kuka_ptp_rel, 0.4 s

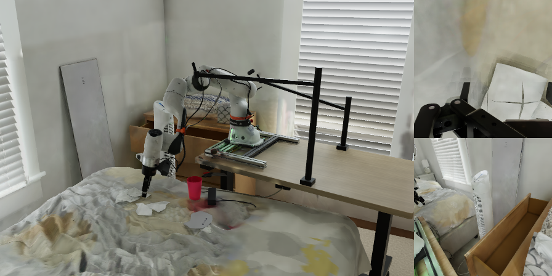R joints 60 67 24 -79 -52 141 78, 151 711 101, 17 9 -98, -54 84 -2, 89. Camera -1172 2116 1073, 52 -78 -33, -83 -56 0

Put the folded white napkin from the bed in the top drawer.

PTP_REL {A1 0.00, A2 0.56, A3 -0.20, A4 0.33, A5 -0.18, A6 0.58, A7 -0.28}
